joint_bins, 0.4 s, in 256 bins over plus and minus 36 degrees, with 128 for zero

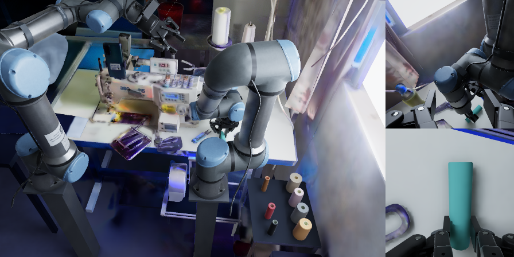R joints -77 -87 -152 -32 90 -178, 297 -397 166, -2 0 -100, -18 98 0, 23. L joints -112 -86 -97 -78 29 102, 313 -188 635, -26 -84 -48, -83 45 -34, 55. Camera -722 -267 1242, 70 1 -71, 4 -100 2

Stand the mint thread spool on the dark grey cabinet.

128 132 130 122 128 128 0 128 128 128 128 128 128 158
